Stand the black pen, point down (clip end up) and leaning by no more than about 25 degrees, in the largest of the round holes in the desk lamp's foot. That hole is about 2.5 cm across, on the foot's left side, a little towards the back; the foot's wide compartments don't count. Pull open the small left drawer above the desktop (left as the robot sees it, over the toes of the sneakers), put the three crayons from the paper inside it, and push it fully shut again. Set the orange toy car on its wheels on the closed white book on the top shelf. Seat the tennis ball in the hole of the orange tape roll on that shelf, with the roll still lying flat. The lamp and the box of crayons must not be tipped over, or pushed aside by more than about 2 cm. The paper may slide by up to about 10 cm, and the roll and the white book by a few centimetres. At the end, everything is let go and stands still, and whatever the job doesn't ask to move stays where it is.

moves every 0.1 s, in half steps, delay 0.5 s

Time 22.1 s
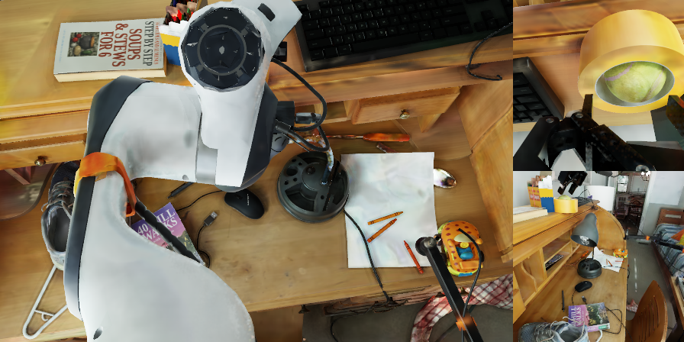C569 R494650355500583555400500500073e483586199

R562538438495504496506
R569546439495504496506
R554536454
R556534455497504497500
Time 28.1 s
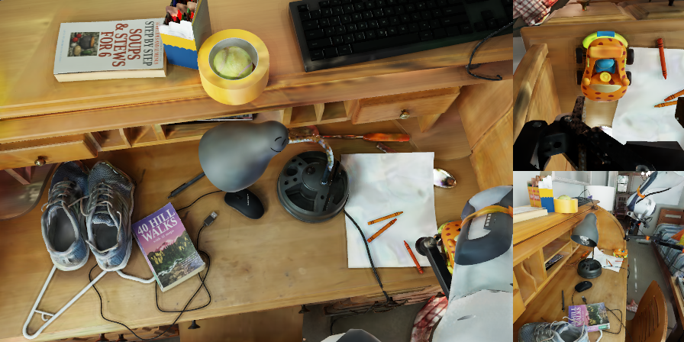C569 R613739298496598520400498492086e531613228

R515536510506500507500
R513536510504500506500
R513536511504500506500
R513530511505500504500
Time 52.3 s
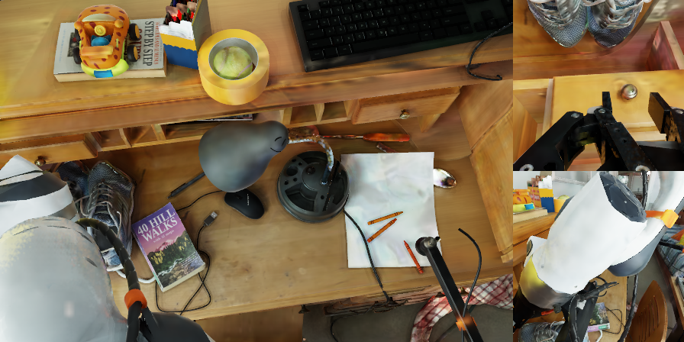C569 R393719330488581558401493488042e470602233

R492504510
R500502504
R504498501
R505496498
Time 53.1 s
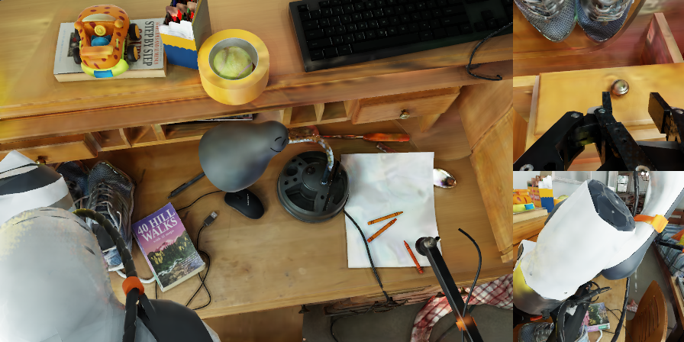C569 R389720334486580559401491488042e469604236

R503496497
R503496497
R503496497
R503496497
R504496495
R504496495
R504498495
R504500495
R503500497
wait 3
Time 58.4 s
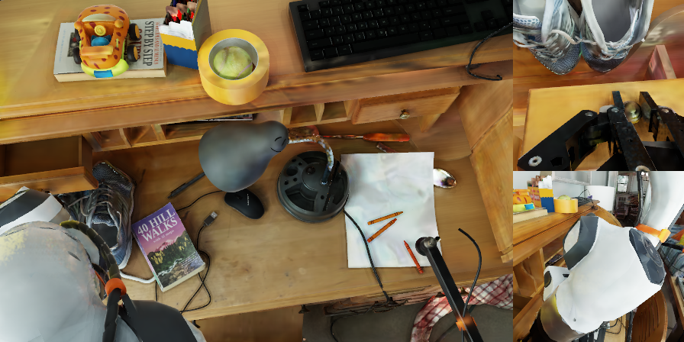C569 R391731322487579560401492489023e466604235

R507496443
R508496447
R506496451
R506496457
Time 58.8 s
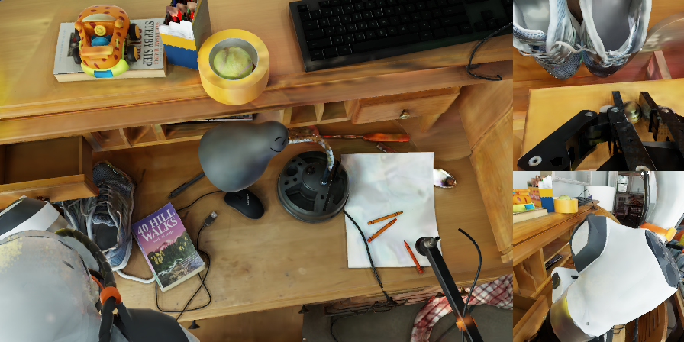C569 R391731318487579560401492489023e466603233

R506496462
R506496464
R505496465
R503496469
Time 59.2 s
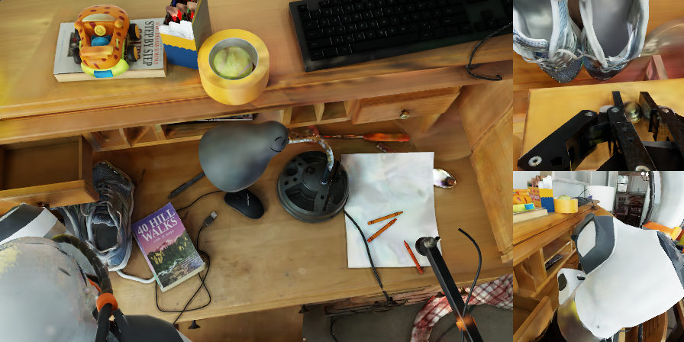C569 R392731316487579560401492489023e466602232

R505496472
R505496472
R505496472
R505496472497498501516
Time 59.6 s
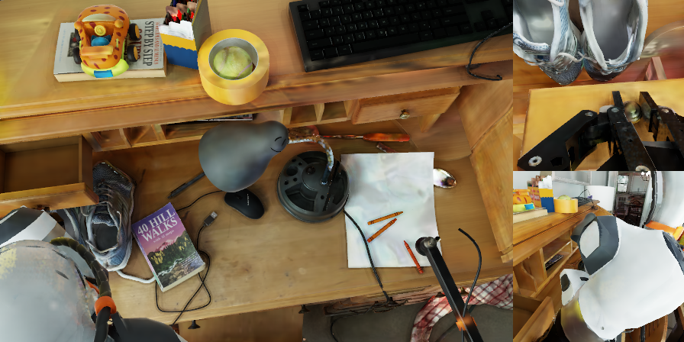C569 R392731314487579560401492489023e466601231

R505496472497498501516
R505496472497498501516
R505492481498498499508
R510488497
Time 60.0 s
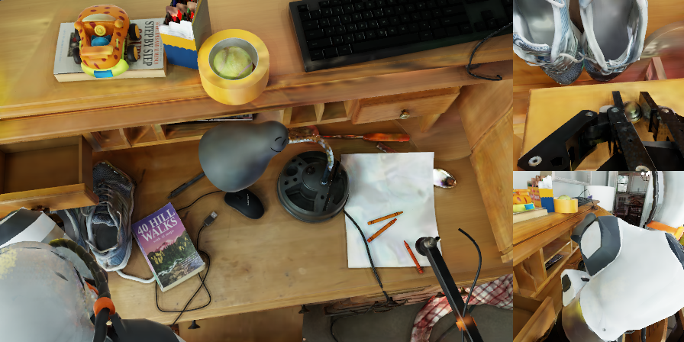C569 R392731314488579560401492489023e466601231

R510488508
R507494509
R506500507
R504504506
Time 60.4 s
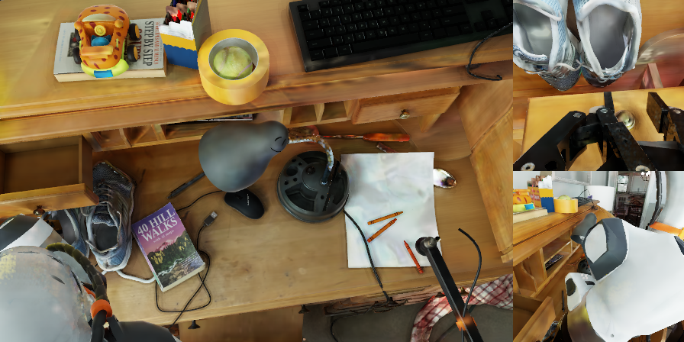C569 R391732310487580559401492488039e466600230

R501506503
R497506501
R506472485
R513438471
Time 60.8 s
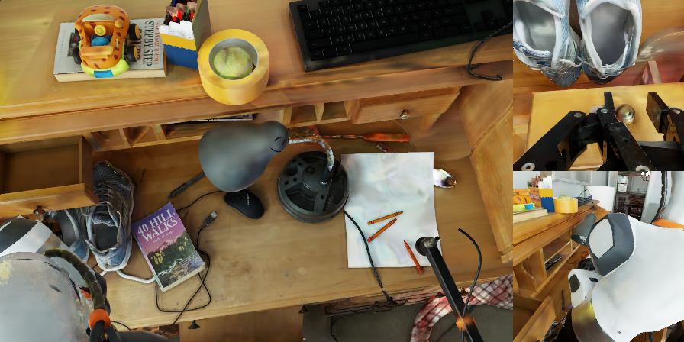C569 R392730311487579560401492489038e467599228

R540410462500502500500
R568390458500506500500
R595410460499510497504
R611438464497514497500
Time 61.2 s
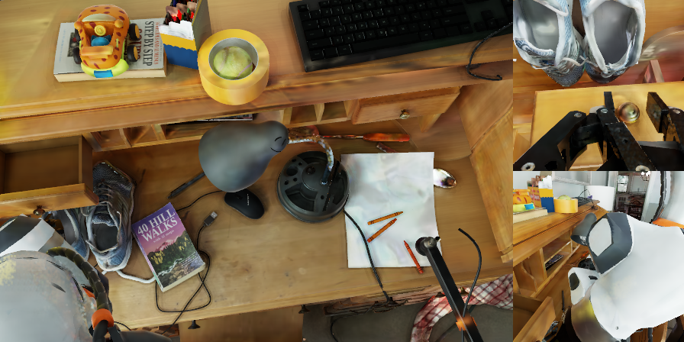C569 R393729310487580558401492489038e468597226

R615464469498516495500
R613486473493516495500
R608498475493516497500
R607502479493518497500
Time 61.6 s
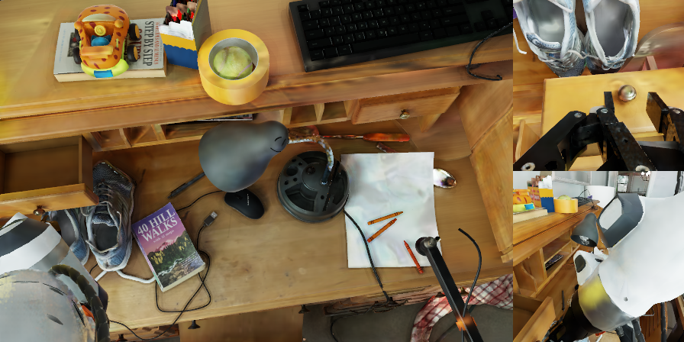C569 R398718307487581557401490491039e470593218

R581502484494514498500
R579500484494514498507
R581500484493514497507
R592502484493516497505
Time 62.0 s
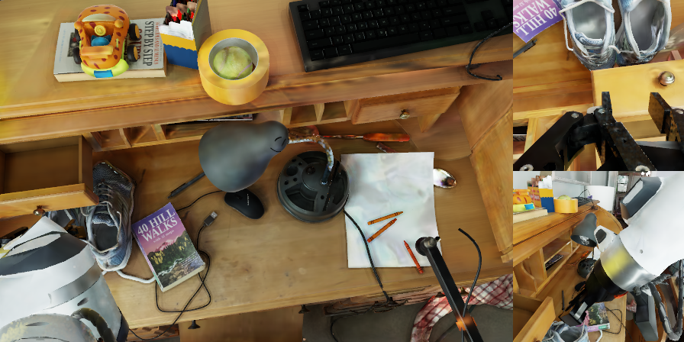C569 R414715304493583555400492499042e475588207

R576500487494512498500
R580500486494512498500
R583500485494514498500
R595502483493516497500
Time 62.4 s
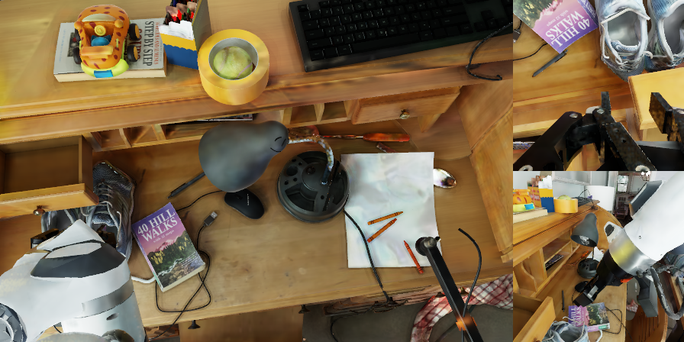C569 R426716302498585552401493508050e477586202

R577500485494512498500
R579502485494512498506
R581502484493512497506
R592504484491514496500
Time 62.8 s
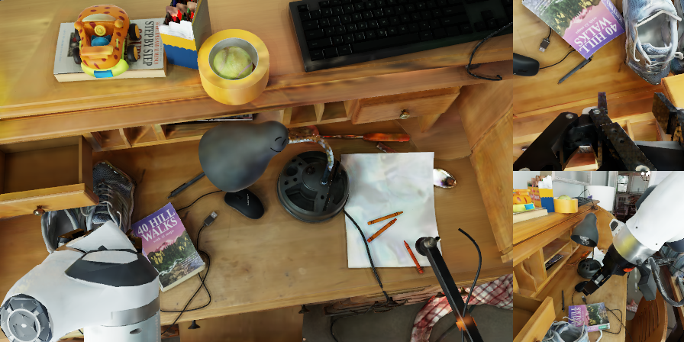C569 R439716301502587549401494515049e479585198

R574502486493512497500
R579504485493512497500
R581504484493514495500
R595506483491516495500
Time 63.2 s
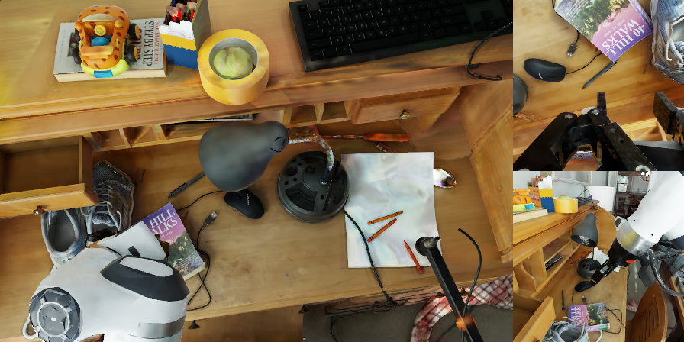C569 R451717299506589545403495523056e481585195

R579506485493512495500
R582510489491514495500
R585514492489514496500
R597518494487516495500
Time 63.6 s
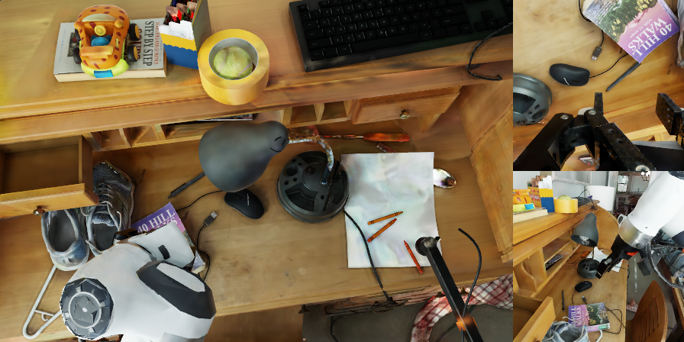C569 R462718298509591541405496530055e483585192

R577516495488512493500
R577524500485512494500
R577534506482514495500
R589542513481516495500
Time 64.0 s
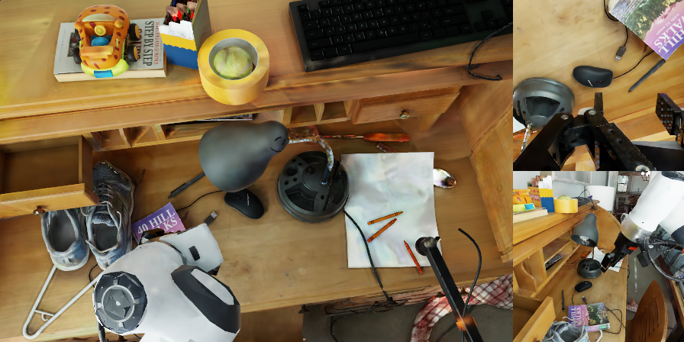C569 R474719297511592538407496537055e485584191

R573540516482512495500
R575544523481512495500
R578546526479512494500
R588548528478514496500
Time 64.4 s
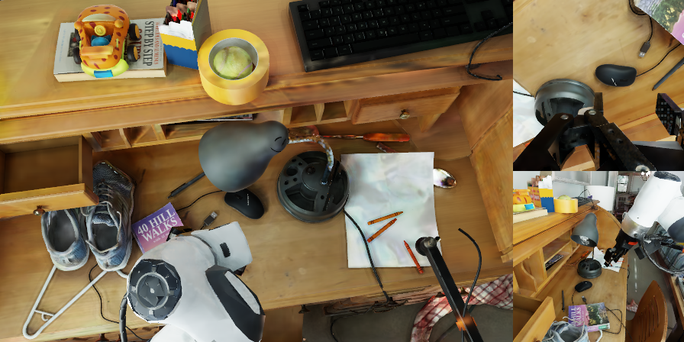C569 R486720297514593534410498543055e486584192

R574542524481510495500
R576546525481510495500
R579548524478512496500
R588550528476514495500
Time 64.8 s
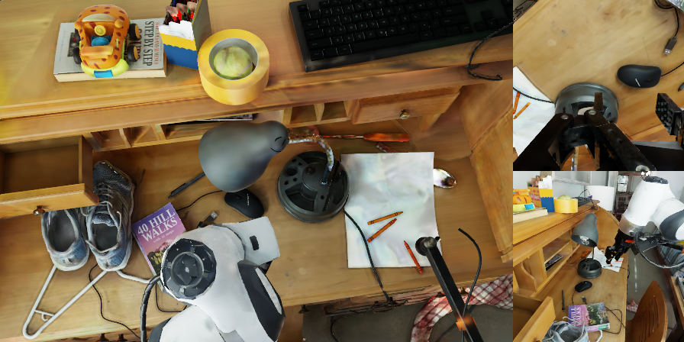C569 R498724299516595526414501551055e488585199

R572544524480510497500
R573546526480510497500
R576548525477512498500
R586550527475514497500
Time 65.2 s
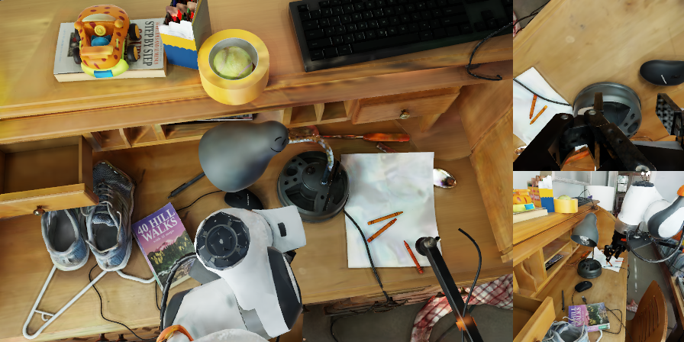C569 R509728302517597519417504556055e489587206

R570542523479512498500
R572548526481512499500
R572552524481512499500
R580556527481514499500
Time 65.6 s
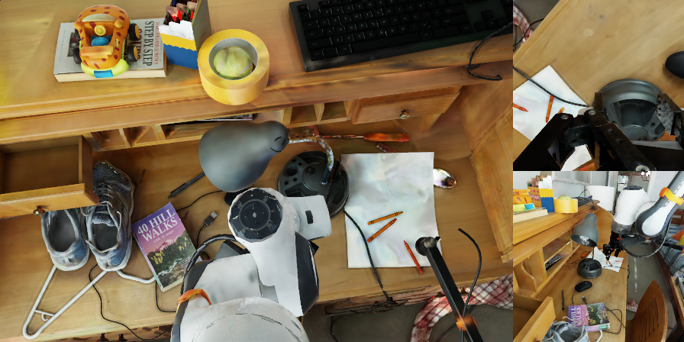C569 R519732304518597513420507560055e491590213

R566548523484512498500
R565554525487512499500
R567558526491514501500
R573564526493516502500
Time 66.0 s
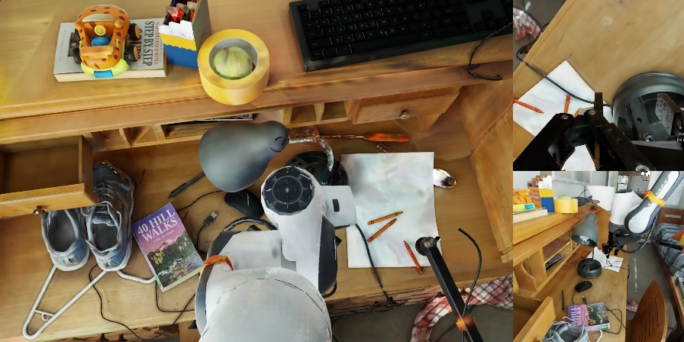C569 R530736307519598506425510565055e493593221

R562556524493512502500
R563560526495512502500
R563564531497514503500
R570568536499516502500
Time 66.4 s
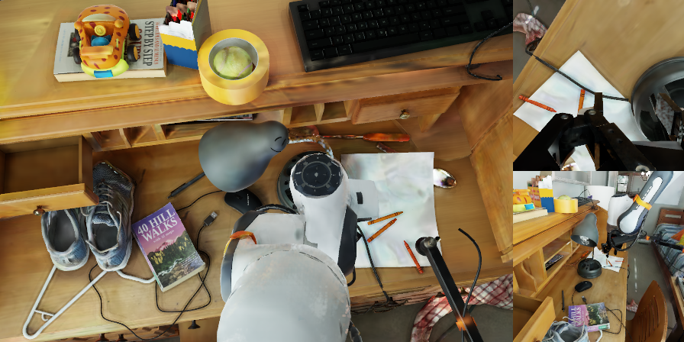C569 R540741310519598502430512570055e497598229

R553562534499512502500
R555566534501512503500
R556570537503514503500
R562572539503514503500
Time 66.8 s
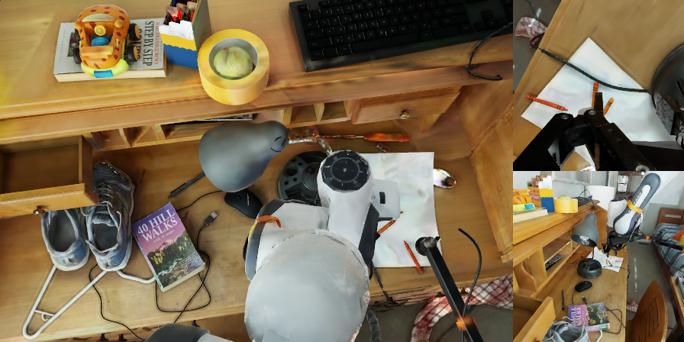C569 R551747312518598500435512575055e501603235

R553564535502512505500
R545562534500510504500
R536558533500508504500
R528552532500508504500
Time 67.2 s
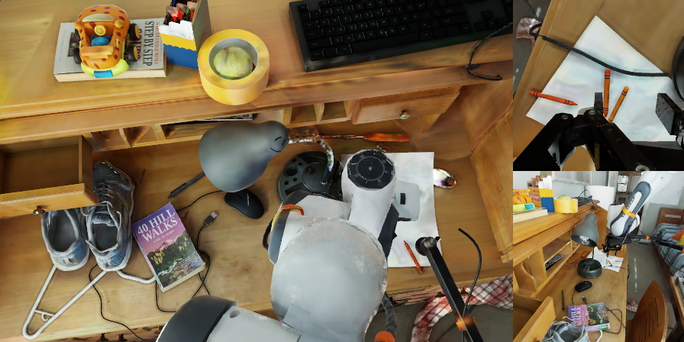C569 R561753314518598501442510581055e505609240

R523548528500506504500
R516544525500506504500
R511542521
R507538520
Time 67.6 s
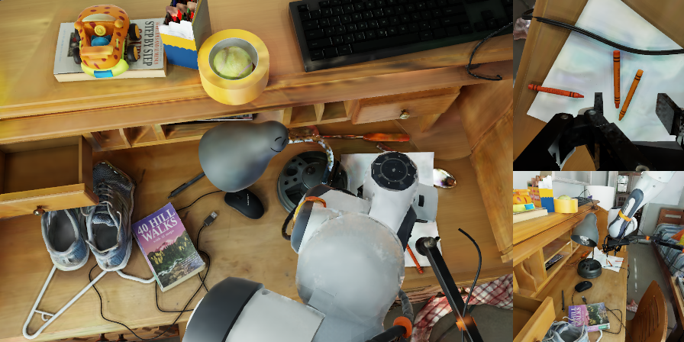C569 R570758317517598502447508585055e510615244

R504536519499502504500
R504536517
R502536516499504504500
R499534514
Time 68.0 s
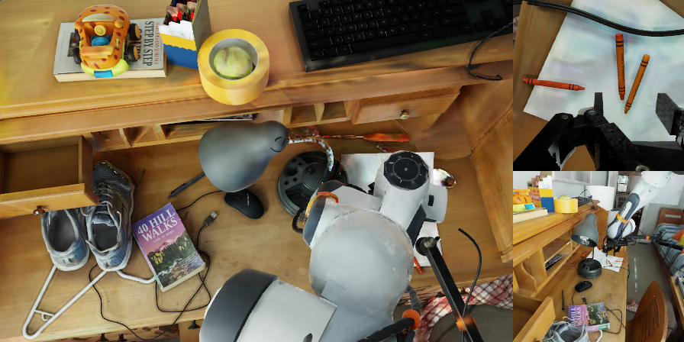C569 R575761319517598503451506587055e513620246

R495532513
R491528512
R487526510
R486524508
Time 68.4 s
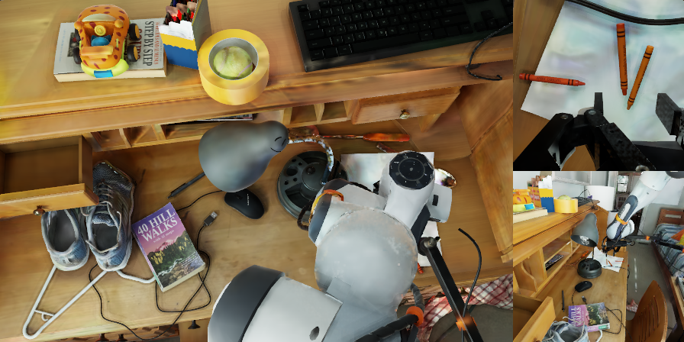C569 R578763320517598503452506588055e515622247

R486524508
R489522506
R492516503
R497508501
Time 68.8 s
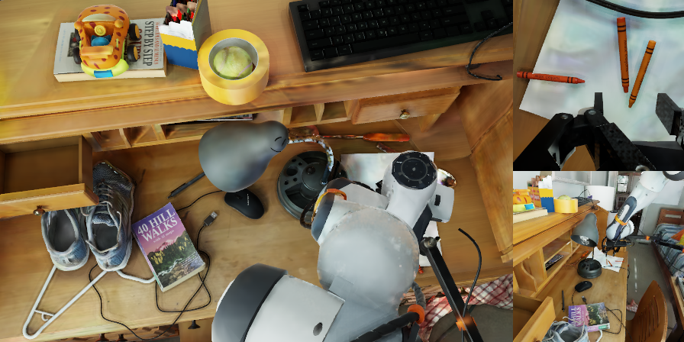C569 R579764321517598503453506588055e515623248

hold
R499496497
R499494497
R497496497
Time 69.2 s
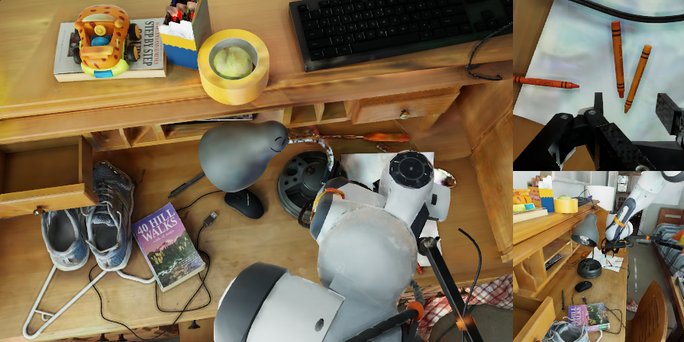C569 R577767322516599503452505588055e516625249

R497496497
R497496497
R497496497
R497496497
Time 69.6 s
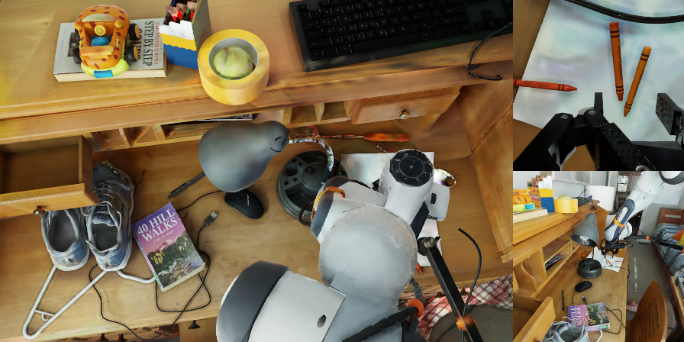C569 R578767322516599502453506588055e516626249

R497496497
R497496497
R497496497
R497496497
R497496497
R497496497
R497498497
R499498497
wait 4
R501510503502500501500
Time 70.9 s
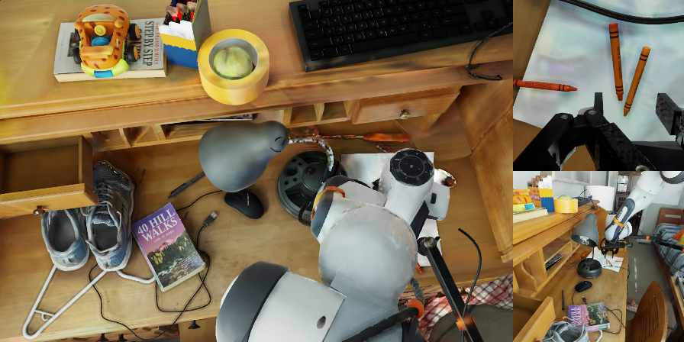C569 R577767322516599502453506588055e516625249

R501518503504502501500
R502528505
R505538508506504502500
R511546511506504502500
R514552514506504500500
R518556515507504498500
R518556520509502499500
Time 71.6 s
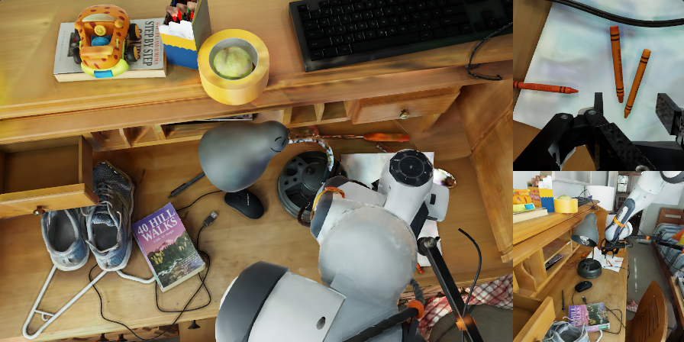C569 R577767321515599502453506588055e516625249

R517548522509502499500
R517536522509502499500
R519526522507500498500
R517520524507500498500
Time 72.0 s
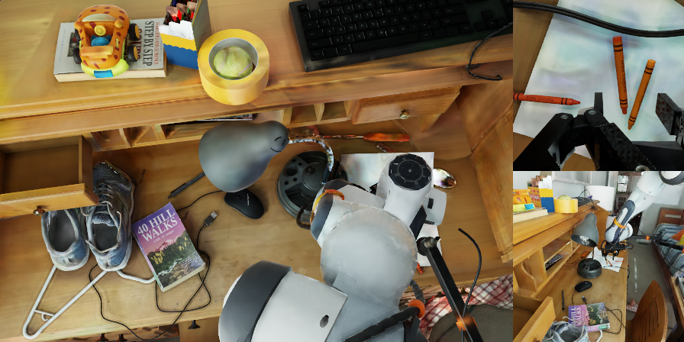C569 R576771320514599501454506589055e517627250

R517518524507500498500
R515518521507500498500
R514518518507500498460
R510516513505500498460
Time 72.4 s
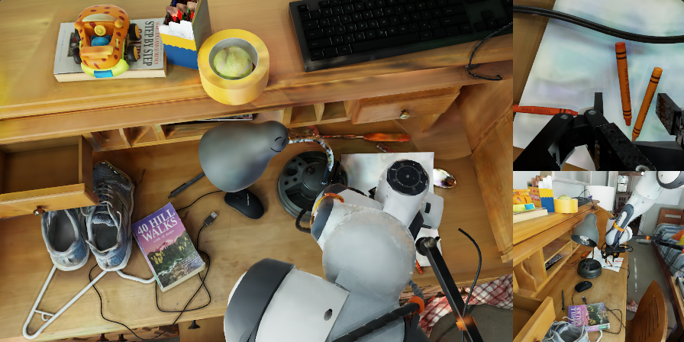C569 R576775319514599501455505589055e518630251

R506510507503498499460
R504506500500498500460
R503510493498498499468
R502510490497498501477
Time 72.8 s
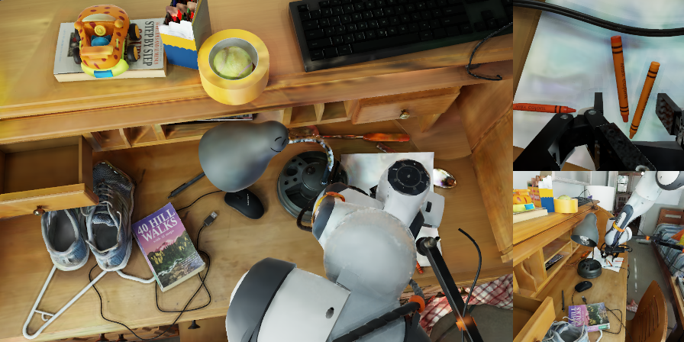C569 R577776322514599503455504589052e518631251

R500510489497498501485
R500510489497500501485
R500510489497500501485
R500508489
